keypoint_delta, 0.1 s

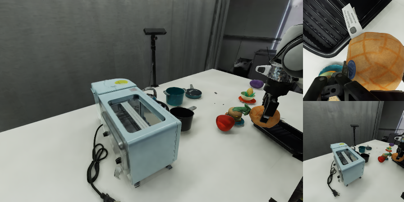R 466 371 511, -1 100 0, -51 0 -86, 74. Camera 484, -1 50 87, 100 1 0

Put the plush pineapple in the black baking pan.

R535494507490500456510500541
